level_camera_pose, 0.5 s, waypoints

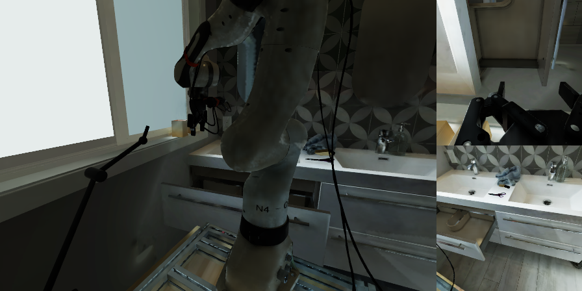R -99 151 903, -5 99 12, -39 10 -92, 83. Camera 324, 0 23 97, 100 1 0
R475538476495599512461510408083

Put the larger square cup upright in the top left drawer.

R456505503481598507467500406084
